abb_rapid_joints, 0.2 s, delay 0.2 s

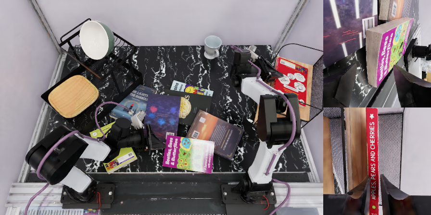R joints 4 110 72 4 71 -50, 424 -444 203, 34 -92 -18, -8 -22 97, 15. L joints -37 88 16 41 31 -50, 184 36 53, 30 -85 -44, -24 -51 82, 62. Camera -172 10 975, 50 1 -86, 1 -100 -1
T_ROB_R: MoveAbsJ [3.9,109.8,72.2,4.3,71.0,-50.1], vmax, fine, tool0;
T_ROB_R: g_MoveTo 15.0;
T_ROB_L: MoveAbsJ [-36.8,87.7,15.8,40.6,30.6,-49.9], vmax, fine, tool0;
T_ROB_L: g_MoveTo 61.7;

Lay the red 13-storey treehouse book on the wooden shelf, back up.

T_ROB_R: MoveAbsJ [4.0,109.8,72.5,3.5,71.2,-49.9], vmax, fine, tool0;
T_ROB_R: g_MoveTo 0.4;
T_ROB_L: g_MoveTo 61.8;
